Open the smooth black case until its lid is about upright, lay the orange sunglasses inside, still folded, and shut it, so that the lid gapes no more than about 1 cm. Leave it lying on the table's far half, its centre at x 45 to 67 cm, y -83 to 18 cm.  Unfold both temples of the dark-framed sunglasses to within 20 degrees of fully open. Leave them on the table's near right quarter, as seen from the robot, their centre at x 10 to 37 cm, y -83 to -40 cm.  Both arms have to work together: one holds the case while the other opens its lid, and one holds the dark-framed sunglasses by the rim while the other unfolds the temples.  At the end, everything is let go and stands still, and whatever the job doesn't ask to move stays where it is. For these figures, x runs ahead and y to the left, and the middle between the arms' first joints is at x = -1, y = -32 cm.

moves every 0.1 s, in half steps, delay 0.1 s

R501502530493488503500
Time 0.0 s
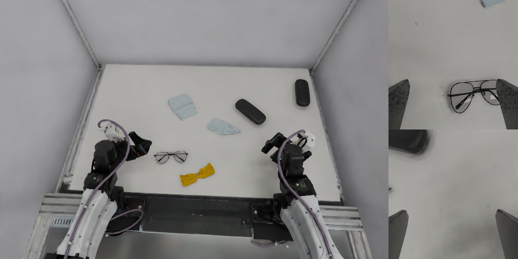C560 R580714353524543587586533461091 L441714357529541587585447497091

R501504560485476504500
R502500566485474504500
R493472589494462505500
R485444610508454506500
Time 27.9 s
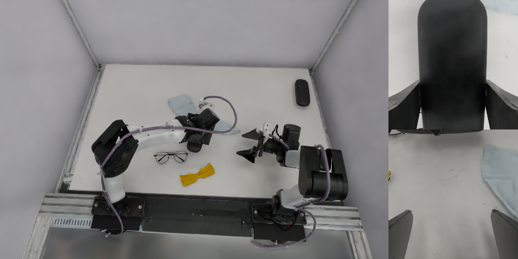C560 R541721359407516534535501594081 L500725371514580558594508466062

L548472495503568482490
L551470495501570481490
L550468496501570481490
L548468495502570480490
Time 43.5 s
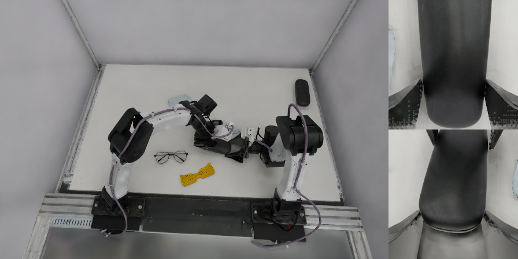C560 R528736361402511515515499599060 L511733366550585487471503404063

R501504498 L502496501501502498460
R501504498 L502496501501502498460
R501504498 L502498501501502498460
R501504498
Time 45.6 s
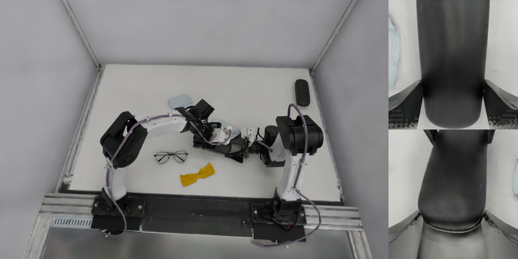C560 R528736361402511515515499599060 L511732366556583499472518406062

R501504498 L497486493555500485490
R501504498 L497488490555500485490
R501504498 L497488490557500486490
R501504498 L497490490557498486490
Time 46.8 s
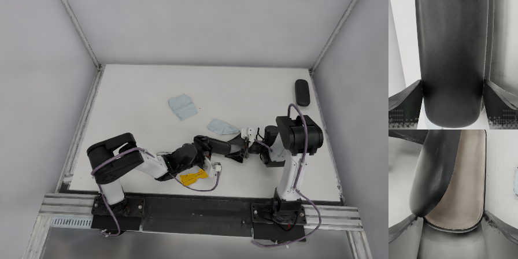C560 R528736360402511515515499599060 L509728360572542555486587452062

R502504501 L501500496528500495490
R502504501 L503502500512500501490
R502504501 L503504500505500504490
R500504500 L503504500
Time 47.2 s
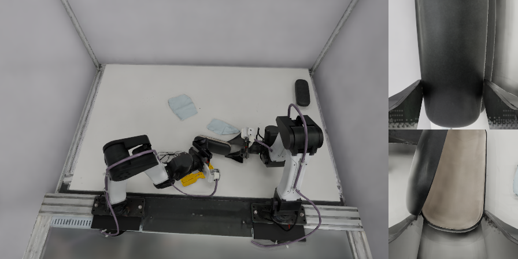C560 R528736360402511515515499599060 L509728359574531560489593464062

R502504501 L503504500
R502504501 L502504501
R500504500 L502506501
R500504500 L502506501
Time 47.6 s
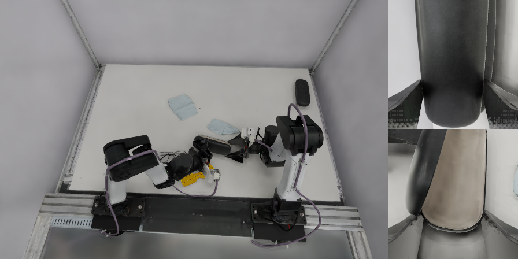C560 R528736360402511515515499599060 L509727359573531560489593466062

R500504500 L502506501
R500504500 L502506501
R500504500 L502506501
R500504500 L502506501
R500504500497502500505 L502506501499502502514
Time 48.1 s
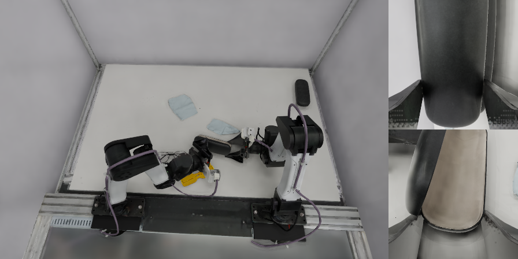C560 R528736360402511515515499599060 L509727359573531561489593466062

R500504500 L502506501499502502510
R500504500 L503506500499502502510
R501506498
R501506498 L500496503496496495500
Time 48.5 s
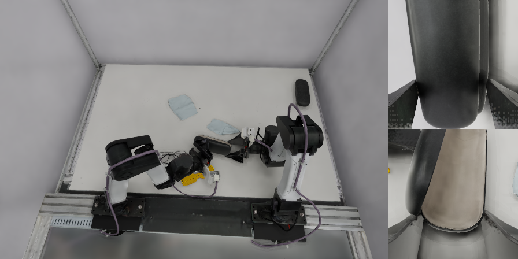C560 R528736360402511515515499599060 L509729359574532559485594468071

R501506498 L500496503496496495500
R501506498 L492484477496496495500
R501506498 L483472451496496495500
R501506498 L479468440
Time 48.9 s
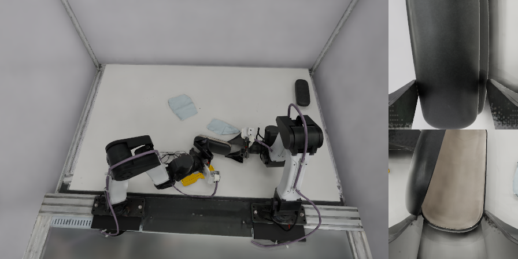C560 R528736360402511515515499599060 L509728358574532559485593467071

R501506498 L474442444495496496500
R501506498 L470424466494490495500
R501506498 L467418481492486497500
R501506498 L467440484480478500500
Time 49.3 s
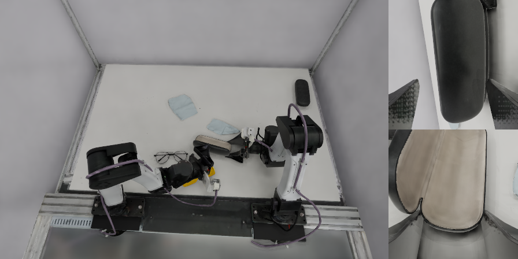C560 R528736360402511515515499599060 L509720349576532556486593466071

R501506498 L471476482467474508500
R501506498 L474504484457468511500
R501506498 L472516485452466512500
R501506498 L467522484450464511494
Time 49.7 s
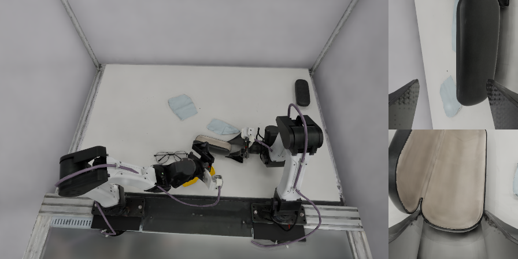C560 R528736360402511515515499599060 L508713345571541557487588454071

R501506498 L467522484450464508494
R501506498 L470516483450462504494
R501506498 L472512480451462499500
R501506498 L476510478451464497500
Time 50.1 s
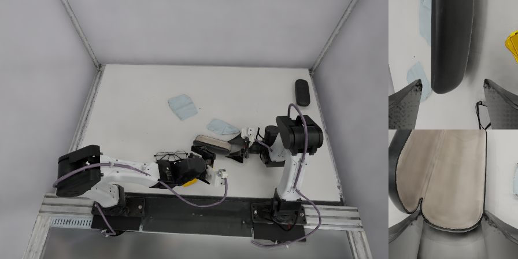C560 R528736360402511515515499599060 L506716343561557556489575435066

R501506498 L478514476450466494500
R501506498 L480516476449466493500
R501506498 L483518476449466493500
R501506498 L482518480450464491495
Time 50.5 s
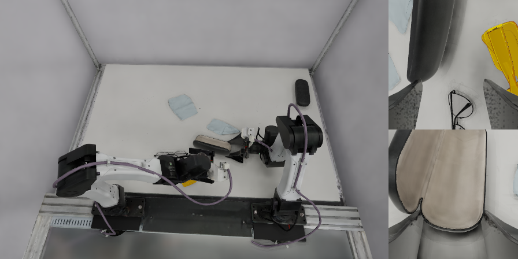C560 R528736360402511515515499599060 L504718339553569549501557418065

R501506498 L485518479450466491495
R501506498 L485518479449466488495
R501506498 L491514479449466485500
R501506498 L494510481453468483500
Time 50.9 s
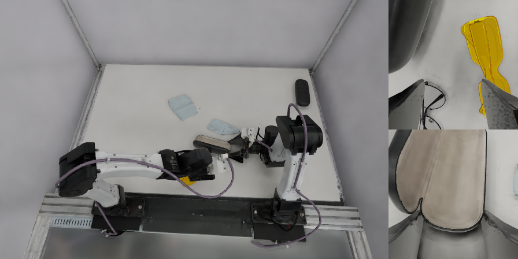C560 R528736360402511515515499599060 L502721336549578539516536408060

R501506498 L497508480457470484500
R501506498 L500504483464474484500
R501506498 L502502484467474484500
R501506498 L502502487467474484500
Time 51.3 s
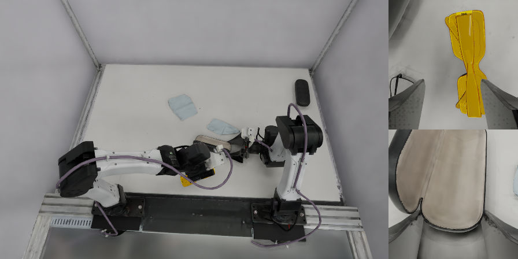C560 R528736360402511515515499599060 L500723333548582530529517406059

R501506498 L501500488469476485500
R501506498 L499500494478482489500
R501506498 L500498497487488491500
R501506498 L500496500495494494500
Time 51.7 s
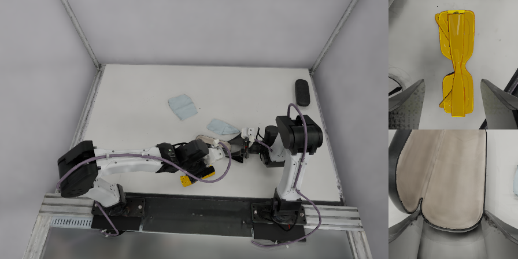C560 R528736360402511515515499599060 L500723332550584524538503408059

R501506498 L499496502496494495500
R501506498 L499496504498496496500
R501506498 L498496506500494497500
R501506498 L498496506
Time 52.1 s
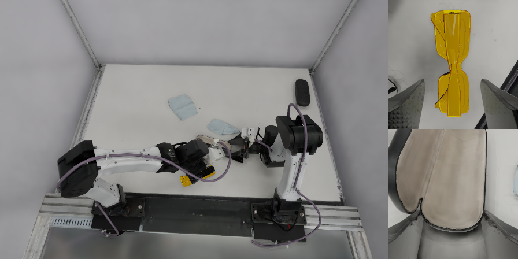C560 R528736360402511515515499599060 L501723331550584522539501408059

R501506498 L499496504
R501506498 L498496503
R501506498 L498496503
R501506498 L498498503
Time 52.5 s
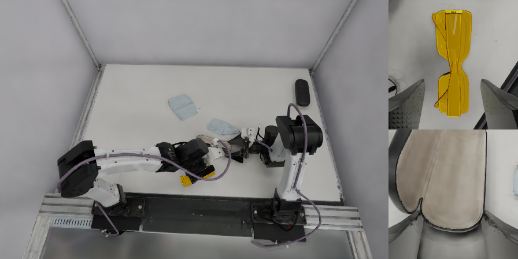C560 R528736360402511515515499599060 L500723331550584522541500409059

R501506498
R501506498
R501506498
R501506498
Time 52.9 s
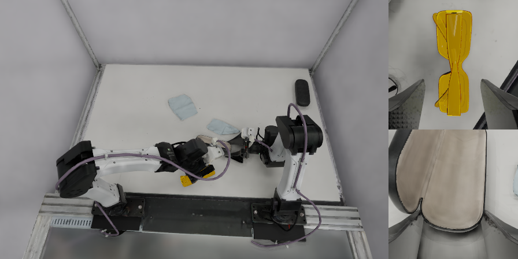C560 R528736360402511515515499599060 L500723331551583523541500409059

R501506498
R501506498
R501506498
R501506498
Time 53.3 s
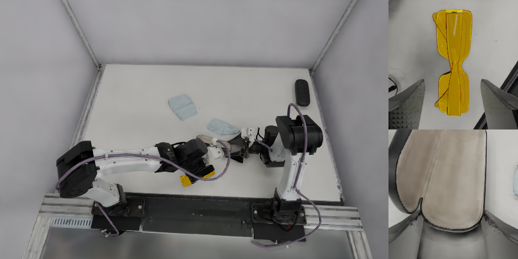C560 R528736360402511515515499599060 L500723331551583523541500409059

R501506498
R501506498 L504524501500502500494
R501506498 L507542500500504500494
R501506498 L510556500500504500488
R501506498 L512558501499504502488
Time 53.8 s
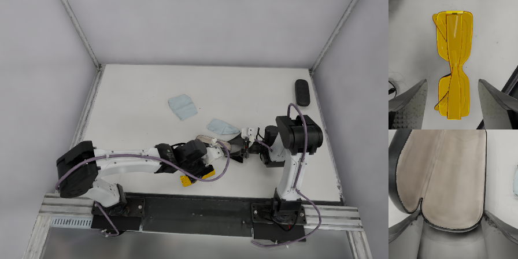C560 R528736360402511515515499599060 L500725331552582523541500409053

R501506498 L513552499499504502489
R501506498 L512542501500504500495
R501506498 L510532500
R501506498 L508530499
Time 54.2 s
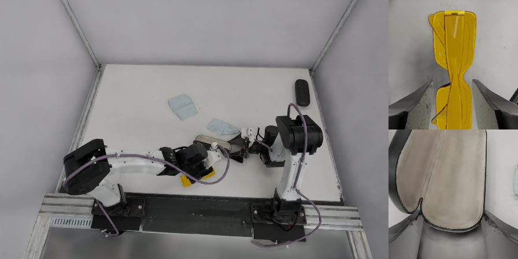C560 R528736360402511515515499599060 L501732331551583523541500409041

R501506498 L507528497
R501506498 L505530496
R501506498 L502532497
R501506498 L502530497
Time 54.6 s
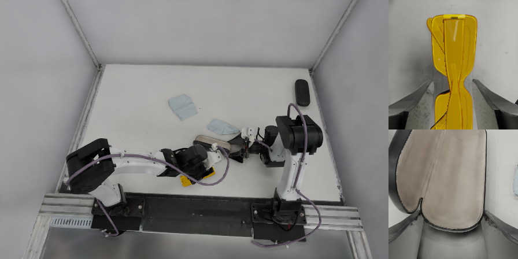C560 R528736360402511515515499599060 L502734332552582523541500409041

R501506498 L502526497
R501506498 L502518497
R501506498 L501516496
R501506498 L499516494
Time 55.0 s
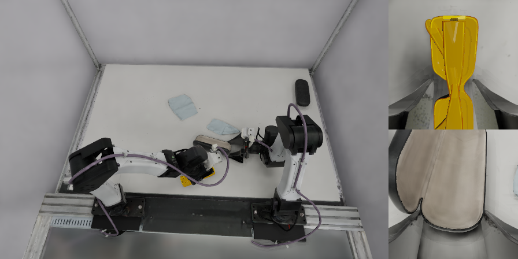C560 R528736360402511515515499599060 L502736332553582524541500409041

R501506498 L498516496
R501506498 L496514495
R501506498 L498510496498502503494
R501506498 L500504497499502502494
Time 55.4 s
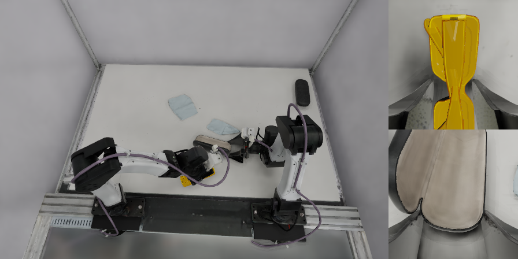C560 R528736360402511515515499599060 L502738332552582523541500409041

R501506498 L500504497499502502488
R501506498 L498502496499500502488
R501506498 L497502498499500502488
R501506498 L496502499500500503488
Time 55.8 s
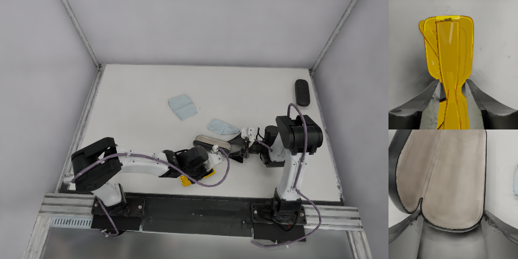C560 R528736360402511515515499599060 L502738331552582522540500408026

R501506498 L496502499500500503488
R501506498 L496502499500500503489
R501506498 L496502499500500503490
R501506498 L496502499500500503494
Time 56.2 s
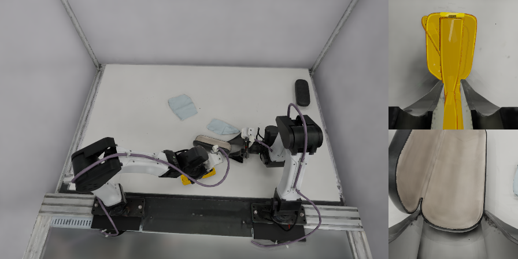C560 R528736360402511515515499599060 L502738331553582522539499408017

R501506498 L496502499500500503494
R501506498 L496502499500500503494
R501506498 L496502499500500503504
R501506498 L496502499
R501506498 L496502499
R501506498 L496502499
R501506498 L496502499
R501506498 L497502500
R501506498 L496502502
R501506498 L496502502
R501506498 L497502500
R501506498 L496502499
R501506498
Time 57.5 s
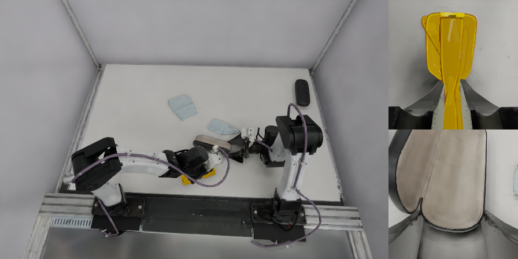C560 R528736360402511515515499599060 L502738331552582522539500408017

R501506498
R501506498 L498462499
R501506498 L498424499
R501506498 L500388507498504499500
